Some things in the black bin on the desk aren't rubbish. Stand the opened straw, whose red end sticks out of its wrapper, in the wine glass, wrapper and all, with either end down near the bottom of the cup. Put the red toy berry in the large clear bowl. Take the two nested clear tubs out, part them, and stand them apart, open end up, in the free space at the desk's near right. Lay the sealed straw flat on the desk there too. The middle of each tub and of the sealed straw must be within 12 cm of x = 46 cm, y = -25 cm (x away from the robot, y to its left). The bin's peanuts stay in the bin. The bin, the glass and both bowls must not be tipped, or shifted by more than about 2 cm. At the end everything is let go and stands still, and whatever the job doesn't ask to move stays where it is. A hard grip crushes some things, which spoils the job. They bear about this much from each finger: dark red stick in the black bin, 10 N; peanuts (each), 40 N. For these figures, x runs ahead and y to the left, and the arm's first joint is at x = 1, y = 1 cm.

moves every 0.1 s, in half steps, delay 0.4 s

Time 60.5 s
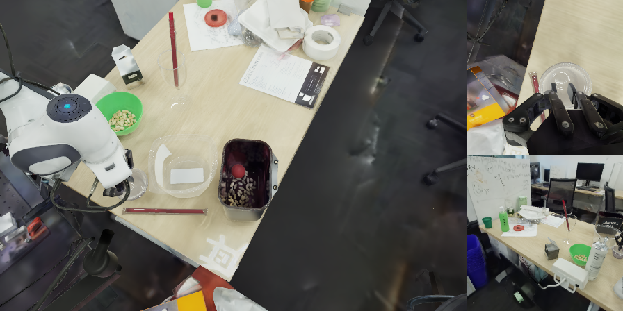C563 R428698328499600498519503598026e371536309

R520514506
R519514507
R518514505
R515514504504498498531
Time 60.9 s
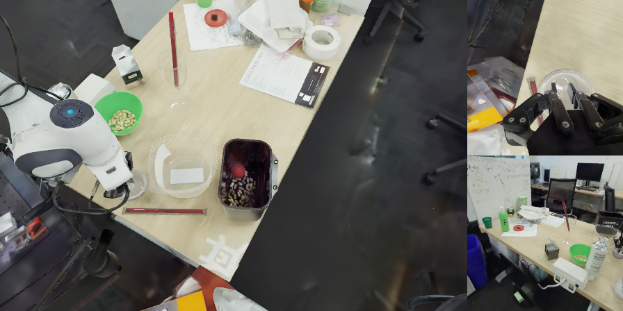C563 R427700328498600498519502598026e373538310

R510512502502498499531
R505508502502500499528
R501504502500500500518
R501498502500500500510
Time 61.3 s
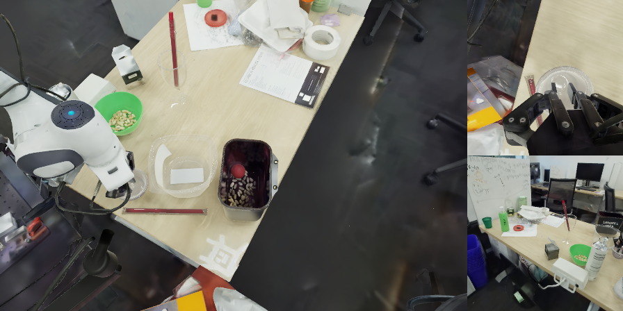C563 R429701329499600499518501598034e375539310

R498498501500500500510
R498498501500500500510
R497498499500500500510
R497498499500500500510
